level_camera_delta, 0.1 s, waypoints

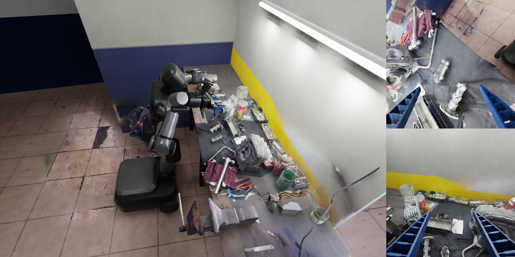R 159 674 922, 87 31 37, 39 0 -92, 75. L 117 912 1071, 2 71 -70, -74 48 47, 101. Camera 1060, 0 70 72, 100 0 0

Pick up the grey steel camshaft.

R500499500500500500501 L509538495534516474500
